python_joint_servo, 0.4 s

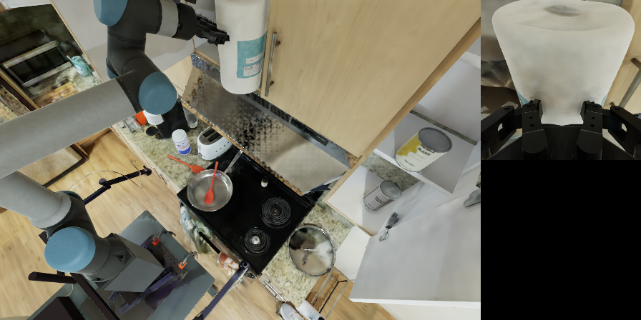R joints -192 -89 90 -152 -93 2, 675 -19 1105, 85 -23 -48, -26 -97 0, 41. Camera 228 -460 1444, 40 34 -85, 64 -76 0
arm.servo_j([-3.350, -1.550, 1.567, -2.659, -1.620, 0.028])
arm.gripper.move(0.041)

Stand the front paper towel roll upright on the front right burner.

arm.servo_j([-3.360, -1.635, 1.633, -2.651, -1.608, 0.023])
arm.gripper.move(0.002)
